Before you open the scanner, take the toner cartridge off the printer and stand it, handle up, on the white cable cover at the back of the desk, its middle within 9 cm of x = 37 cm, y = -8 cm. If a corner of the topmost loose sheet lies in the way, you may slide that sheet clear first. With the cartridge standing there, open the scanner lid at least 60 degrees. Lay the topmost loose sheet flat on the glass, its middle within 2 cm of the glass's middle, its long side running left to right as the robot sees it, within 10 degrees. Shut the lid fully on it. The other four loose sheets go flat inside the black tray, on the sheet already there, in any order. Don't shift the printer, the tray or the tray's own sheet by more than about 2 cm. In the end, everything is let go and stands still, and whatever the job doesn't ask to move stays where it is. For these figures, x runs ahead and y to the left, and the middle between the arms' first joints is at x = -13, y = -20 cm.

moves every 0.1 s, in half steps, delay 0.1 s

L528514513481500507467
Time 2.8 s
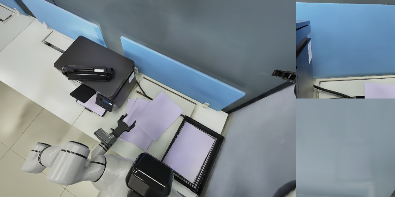C570 R608606302522578558593501463062e568577223 L475723294559526576579498439062e392661243

L556528525461502516468
L567530528453504517480
L568536522450502515500
L571534517450500515500
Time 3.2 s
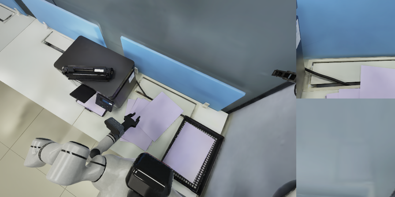C570 R608606302522578558593501463062e568577223 L484728300555552566579493440031e393661251

L574530516453502518500
L576526507456506522500
L576524497459508523500
L568524484463510526500
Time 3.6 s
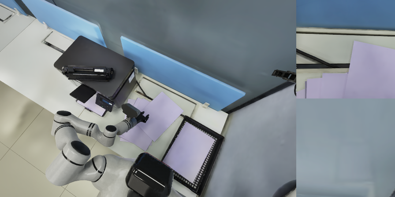C570 R608606302522578558593501463062e568577223 L498735303545578544581485443031e411662279

L566520475466510529500
L566518454469514533500
L567516439472516534500
L562516422474518536500
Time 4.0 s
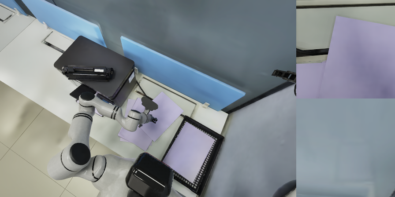C570 R608606302522578558593501463062e568577223 L510740297527594520580490440031e438655295

L560516412476520535500
L553524418480518528500
L543532429485514522500
L528544447489508515500
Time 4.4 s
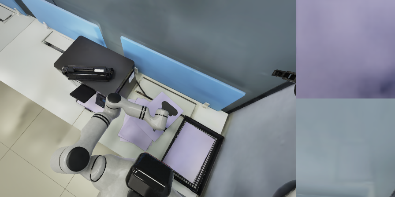C570 R608606302522578558593501463062e568577223 L521745283505600504574499432031e465653293

L524550459494506508500
L510532477
L507510486
hold
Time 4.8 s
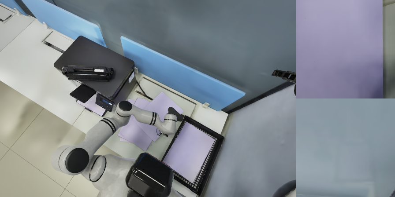C570 R608606302522578558593501463062e568577223 L524753277500600500571500430031e475656286

hold
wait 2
L500504500
L500504500
L500504500
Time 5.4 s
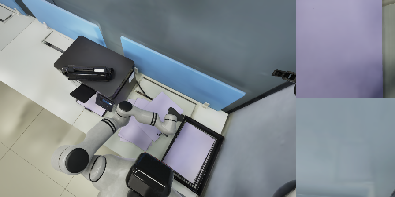C570 R608606302522578558593501463062e568577223 L524753277500600500571500430031e475656286

L500506500
L500506500
L498506499e503488505
L498506499e504486507
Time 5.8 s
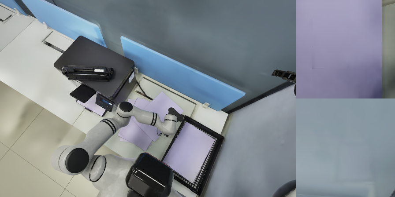C570 R608606302522578558593501463062e568577223 L524754277500600500571500429030e475656285

L500500500
hold
hold
hold
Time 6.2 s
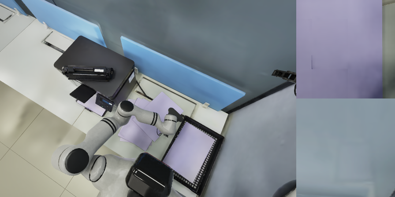C570 R608606302522578558593501463062e568577223 L524754277500600500571500429030e476655286

L500498500
L500496500
L500498500500500500469
L500498500500502500469
L500498500500502500483
L500498500500500500492
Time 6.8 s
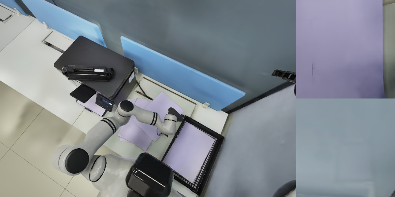C570 R608606302522578558593501463062e568577223 L524754277500600500571500429009e476655286

L500498500502500499492
L500500500502500499492
L497494497
L496488491500498500492
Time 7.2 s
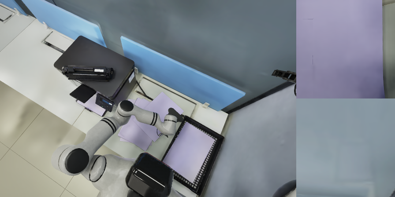C570 R608606302522578558593501463062e568577223 L524754276500600500571500429009e476655286

L492492477500486500492
L489498466500474500492
L484504457500474500492
L484504455500474500492e501502498
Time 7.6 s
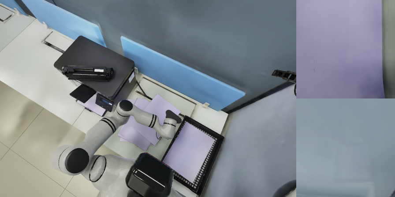C570 R608606302522578558593501463062e568577223 L523752271500600500580500439009e475655287

L490502471500486500492e504496499
L502498491
hold
hold
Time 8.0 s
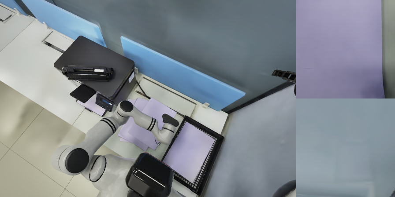C570 R608606302522578558593501463062e568577223 L521753266500600500584500446009e475655286

hold
hold
hold
hold
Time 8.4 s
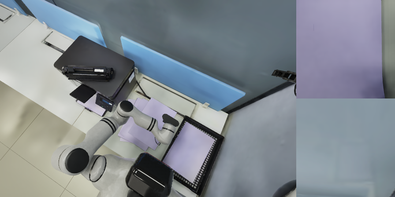C570 R608606302522578558593501463062e568577223 L521753266500600500584500447009e475655286

hold
L500500500500500500517
L500500500500500500517
L500500500500500500513
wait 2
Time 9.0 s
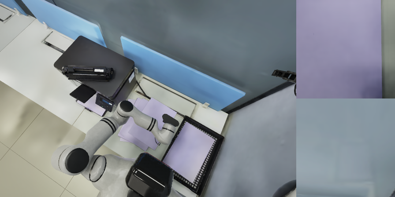C570 R608606302522578558593501463062e568577223 L521753266500600501585500447024e475655286

hold
hold
L498466507500498500513
L495432512500496500513
L484418541500486500508
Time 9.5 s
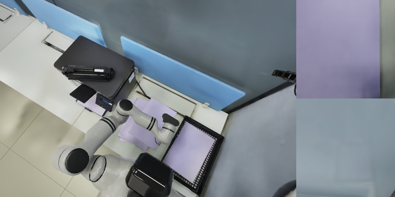C570 R608606302522578558593501463062e568577223 L521748266501600500585499447032e474653288

L469416564501476502500
L459414581502468501500
L455414582502464499500
L451412583504460499500
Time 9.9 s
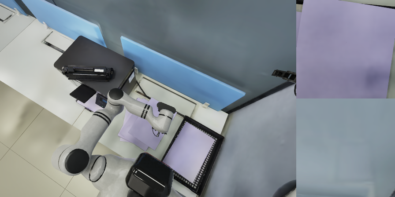C570 R608606302522578558593501463062e568577223 L516730278501600500593499463036e466643297

L448410578503458497500
L444406570505456495500
L442406569507452494500e426460519
L440406563508452492500e427460513
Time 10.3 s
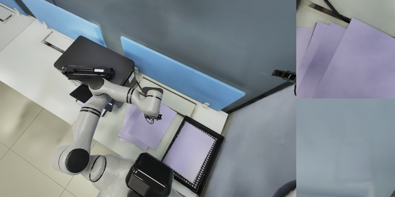C570 R608606302522578558593501463062e568577223 L507710293505600503600495494036e452633303

L437408558508450492500
L437406560510450491500
L437406560510450491500
L429416560508450492500
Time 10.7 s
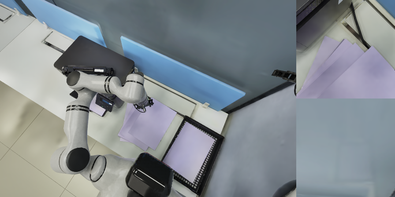C570 R608606302522578558593501463062e568577223 L496690304510599512594486530036e438623304

L423424561510450489500
L415436562510448491500
L410444561508448492500
L403454563508450492500
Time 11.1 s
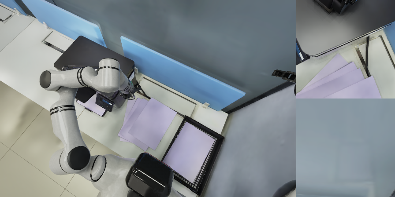C570 R608606302522578558593501463062e568577223 L481675317512597523576476561036e423614300

L395462565508448492500
L393470565508448490500
L389476566508448490500
L387480565506448490500
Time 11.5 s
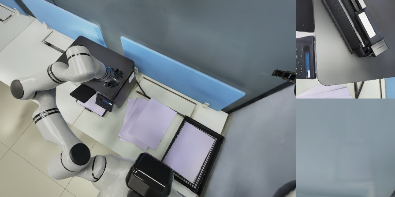C570 R608606302522578558593501463062e568577223 L461667331510594533547466582036e407610291

L388482560506450490500
L393494549506458492500
L396504536505464495500
L402518520503470495500
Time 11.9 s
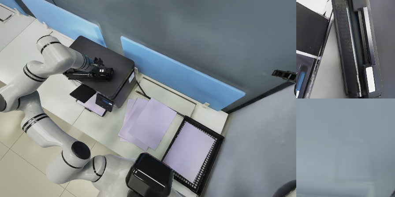C570 R608606302522578558593501463062e568577223 L440663342505591540516459590036e397609282

L406528512503476497500
L443524503500488500500
L481512497
hold
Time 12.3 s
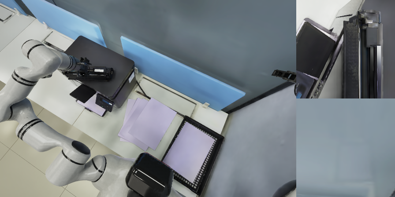C570 R608606302522578558593501463062e568577223 L426667345501591542503458590036e391612275

hold
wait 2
L473510509
L447518518
L453528518498498499500
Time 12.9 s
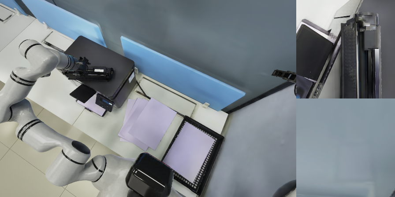C570 R608606302522578558593501463062e568577223 L422667346501590543504457590036e390613275

L474532517
L489534515
L496534516
L501520510500500500463
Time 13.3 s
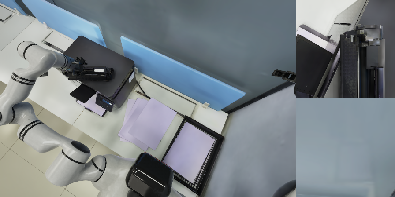C570 R608606302522578558593501463062e568577223 L417674350502591542503458591036e389617274

L503504505502502499463
L501498502502500499477
L501498502500500500483
L501498502500500500482
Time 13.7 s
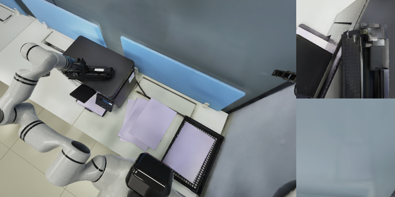C570 R608606302522578558593501463062e568577223 L417676350502591542503458591018e389619274

L501498502500500500482
L501476502
L501454502
L502462506
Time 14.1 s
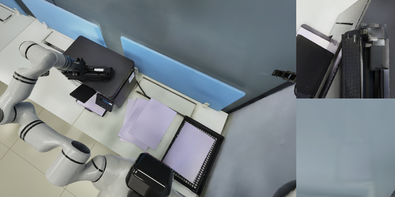C570 R608606302522578558593501463062e568577223 L417674350502591540503459591018e390618275

L503482505
L501496502
L501496502
L501496502
L501496502
L501496502
hold
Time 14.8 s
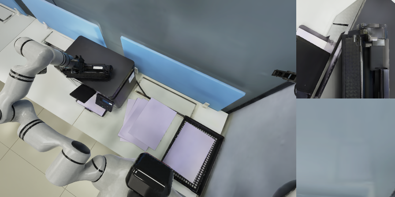C570 R608606302522578558593501463062e568577223 L417670350502591541503459591018e390616275

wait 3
L543492489502506499490
L583484476502514499490
L608482470500520500490
L606486470501518502490
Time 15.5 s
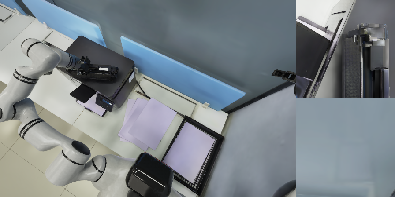C570 R608606302522578558593501463062e568577223 L428669347505591542509458590018e392615278

L616490470500520500490
L622494468500522500490
L630496466502522499490
L634496467502524499490
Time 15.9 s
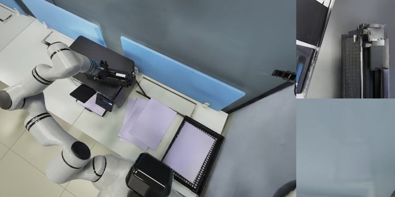C570 R608606302522578558593501463062e568577223 L452668340509591540521458589018e401612286

L634496467502524499490
L634496467502524499490
L634500465502524499490
L632502468500522500490
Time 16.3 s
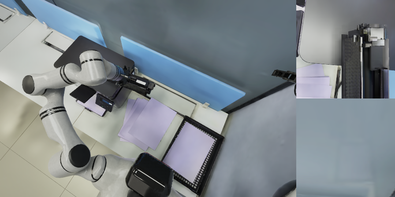C570 R608606302522578558593501463062e568577223 L479668333516591539534458584018e417612297

L622518476500518500490
L616536484501514498490
L604560495500508500490
L598574503
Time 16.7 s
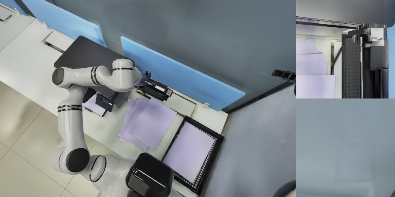C570 R608606302522578558593501463062e568577223 L502673329520591537543458580018e436616303

L591584507e578562504
L589588508e574564497
L577596509
L570596507
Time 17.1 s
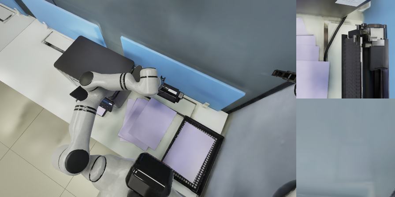C570 R608606302522578558593501463062e568577223 L520690332520591537543458580018e452626304

L560600509
L554602511
L544606511
L538608511
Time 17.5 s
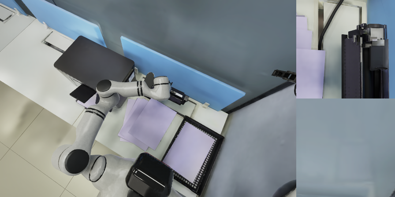C570 R608606302522578558593501463062e568577223 L531711336520591537543458580018e462637300

L527598507
L521586503
L512570499
L505558495
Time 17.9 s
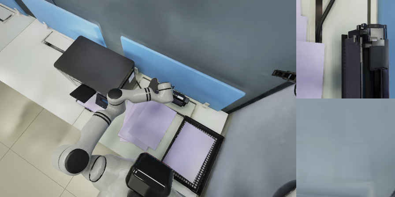C570 R608606302522578558593501463062e568577223 L536729339520591537543458580018e468646295

L503542495
L501530496
L501514498e500516492
L499506498
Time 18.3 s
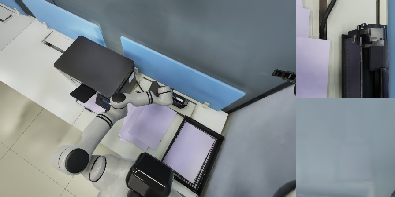C570 R608606302522578558593501463062e568577223 L537737338521591537543458580018e470649292

L496504499
L496504499
L496502499
hold
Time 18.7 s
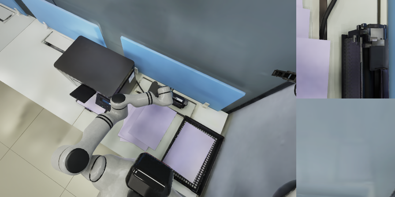C570 R608606302522578558593501463062e568577223 L537737338520591537544458580018e470651292

hold
hold
hold
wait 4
L502500499500502500519
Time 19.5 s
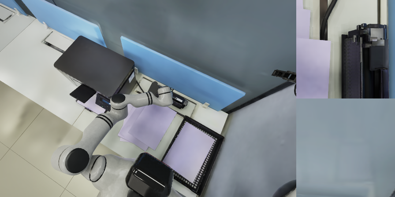C570 R608606302522578558593501463062e568577223 L537737338520591537544458579018e470651292

L502500499500502500519
L500500500500500500515
hold
hold
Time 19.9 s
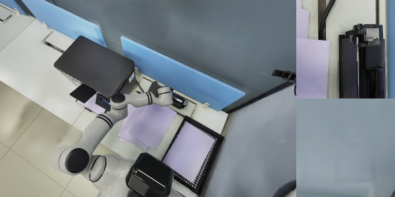C570 R608606302522578558593501463062e568577223 L537737338521590537544457579035e470650292

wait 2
L490470486
L478436473499500498500
L448422485498502494500
L420422494496502493500
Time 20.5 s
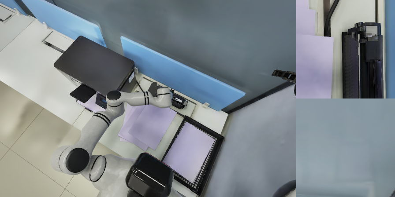C570 R608606302522578558593501463062e568577223 L536728333523590536545457579035e463648295

L397422500494502491500
L388420498493504489500
L378422501495502489500
L380422498493502487500
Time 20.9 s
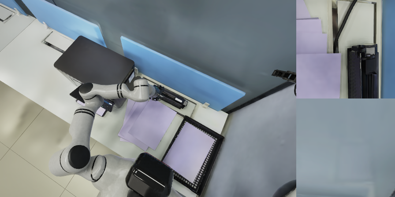C570 R608606302522578558593501463062e568577223 L518711329533590530545457579035e438643300

L378430493495504489500
L379436488501502487500e359474444
L376452477505502486464e357484413
L372466469509502487464
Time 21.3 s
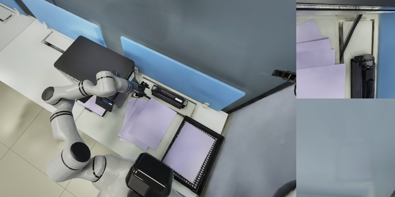C570 R608606302522578558593501463062e568577223 L495695326544585527544453576028e409637291

L368480462513498488478
L367486456517498487500
L366498454519496487500
L370504460519490485500
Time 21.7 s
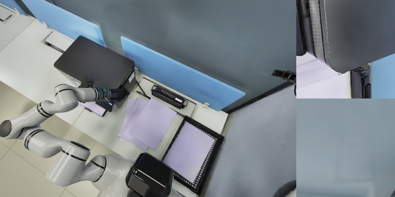C570 R608606302522578558593501463062e568577223 L470688319554575537542438566000e385636259

L379512474520482489500
L387518488522476490500
L395526503530474494500
L398532512532468496500
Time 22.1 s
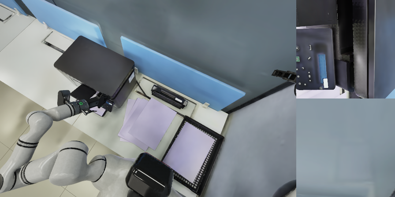C570 R608606302522578558593501463062e568577223 L446690315554564555534424555000e387646221

L412532519528470497500
L424530524524474498500
L457522532514484498500
L484518535503492497500
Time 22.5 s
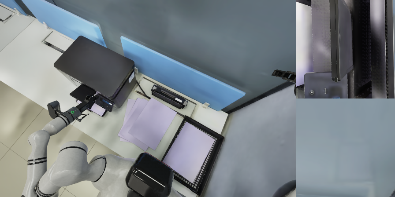C570 R608606302522578558593501463062e568577223 L429697320542551575526414545000e401658206

L498506525
L498500509
hold
hold
